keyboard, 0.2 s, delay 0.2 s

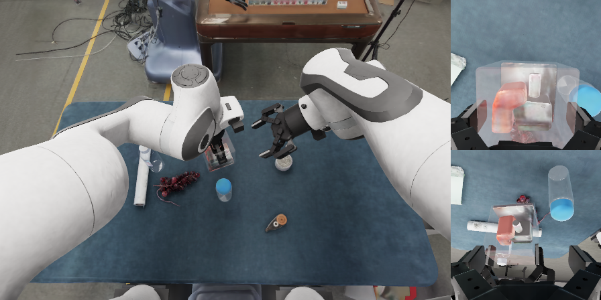R 76 612 316, -72 68 -10, 18 4 -98, 85. L -46 662 320, 8 100 3, 36 0 -93, 80. Camera 870, -3 90 43, 100 3 0

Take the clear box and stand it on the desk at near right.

R> a8 f6 w4 q1 j1 L> d6 r4 s5 e2 x40
